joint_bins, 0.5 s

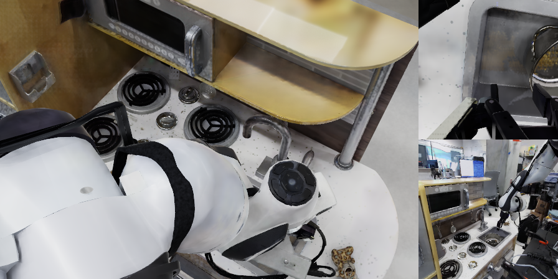R joints -32 62 11 -97 0 168 -38, 630 -225 40, 21 7 -97, -19 98 3, 42. Camera 212 -341 990, 45 31 -84, 56 -83 0

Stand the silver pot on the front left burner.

123 124 133 117 94 137 150 129
